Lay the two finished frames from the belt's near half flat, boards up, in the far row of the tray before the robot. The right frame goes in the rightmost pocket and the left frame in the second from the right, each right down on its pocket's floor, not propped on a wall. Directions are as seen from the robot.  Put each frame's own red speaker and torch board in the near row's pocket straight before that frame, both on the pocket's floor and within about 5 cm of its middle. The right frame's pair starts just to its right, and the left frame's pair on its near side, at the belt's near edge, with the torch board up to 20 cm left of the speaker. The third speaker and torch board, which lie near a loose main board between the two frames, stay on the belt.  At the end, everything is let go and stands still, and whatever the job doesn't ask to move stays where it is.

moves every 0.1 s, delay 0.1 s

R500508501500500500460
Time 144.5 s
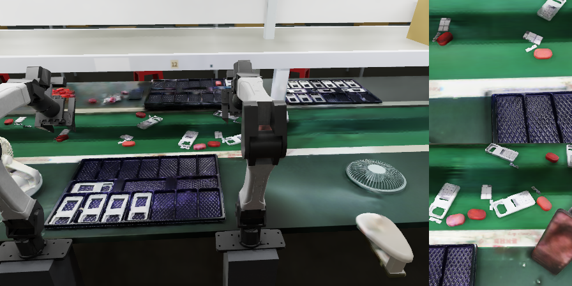C528 R520613498496562578600500506074 L363621486497569573600500505073

R500517503500499500460
R499532507498498500469
R497550508493496499491
R497546503492496499507
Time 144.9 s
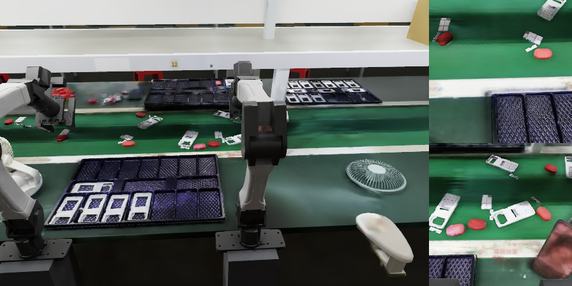C528 R520615502495556582600500506030 L363621486497569573600500505073

R496548509490494499500
R495547516491492498500
R494550522491491498500
R493552523490490498500
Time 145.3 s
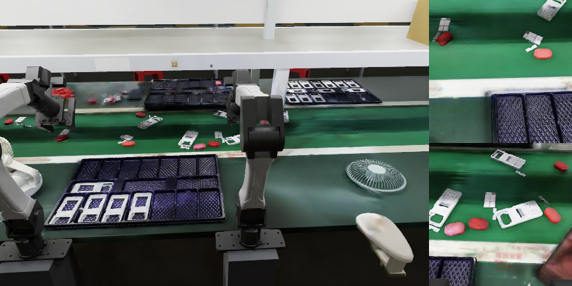C528 R518624510491559580599499512028 L363621486497569573600500505073

R493548525490489498500
R493544528491488498500
R495528522495490498500
R495521525497490498500
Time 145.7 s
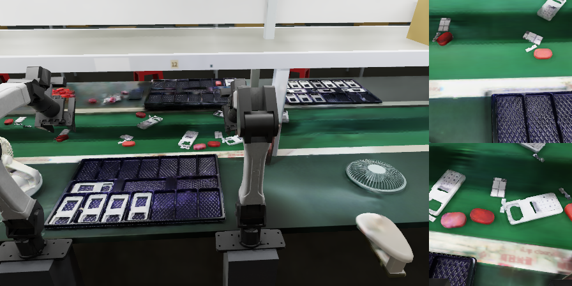C528 R516637518485566574597498522028 L363621486497569573600500505073

R494520530497490498500
R493526537497489498500
R495526524496491498500
R496526524496491498500
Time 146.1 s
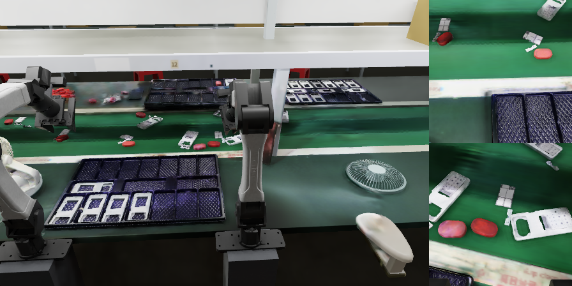C528 R514641528479567571595496531028 L363621486497569573600500505073

R496523530496491498500
R496526537496490498500
R498526524495492499500
R501525524495494499500
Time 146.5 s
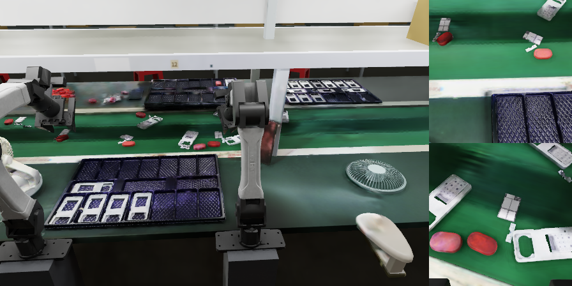C528 R512646540475568568592495539028 L363621486497569573600500505073

R503520529496495499500
R505518535497495499500
R504518521496496500500
R505521516495498500500
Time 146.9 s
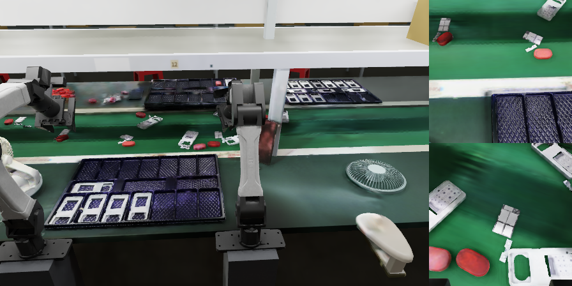C528 R513647550473568568590494542028 L363621486497569573600500505073

R505522514495498500500
R505523516495499500500
R506525512495499500500
R505524508495499500500
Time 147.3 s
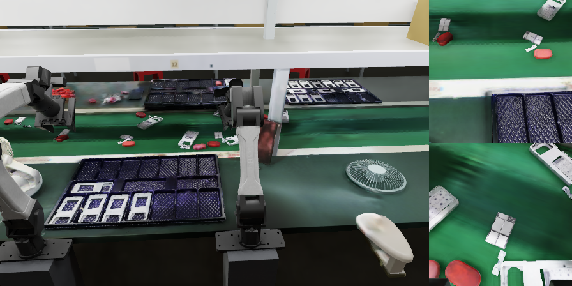C528 R513649556473569567590494543028 L363621486497569573600500505073

R505524504494499501500
R504525501494499501500
R504526500494500501500
R503528499494500500500
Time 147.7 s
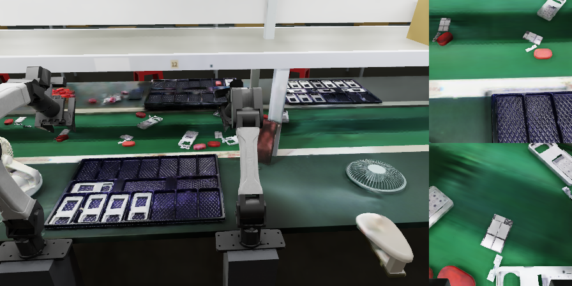C528 R514650558472570566590495544028 L363621486497569573600500505073

R503528499494500500500
R503527498494500500500
R503524498494500500500
R503521497495500500500
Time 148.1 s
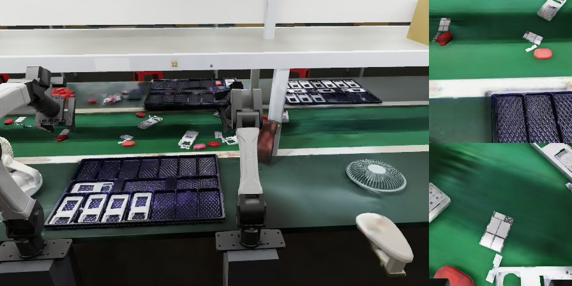C528 R514653558472571564590495544028 L363621486497569573600500505073

R503519498495500500500
R503519497495500500500
R503518497496500500500
R503519497496500500500
